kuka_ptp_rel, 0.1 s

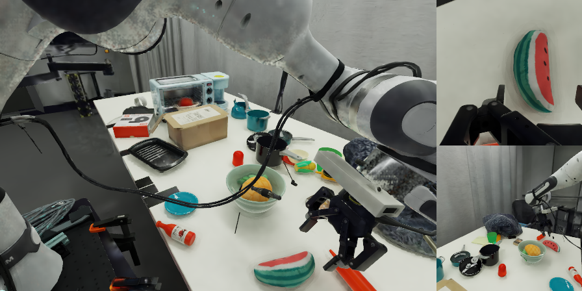R joints -15 46 -20 -77 9 93 -13, 510 -304 89, -46 20 -87, 39 92 0, 80. Camera 212 -412 470, 47 72 -50, 84 -55 0

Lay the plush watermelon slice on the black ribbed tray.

PTP_REL {A1 0.40, A2 -0.09, A3 0.01, A4 -2.16, A5 -0.04, A6 2.24, A7 -0.29}
GRIP(80.2)
